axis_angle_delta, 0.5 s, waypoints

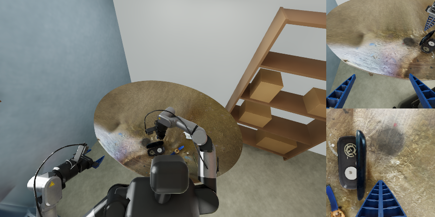R 426 29 66, -8 23 -97, 95 32 0, 0. L 242 405 213, 73 -33 -60, -40 -92 2, 101. Camera -84 -2 1039, 64 -1 -77, -2 -100 0

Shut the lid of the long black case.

right position: -4.3 2.2 0.6; rotation: 0.25 0.23 -0.94 2.5
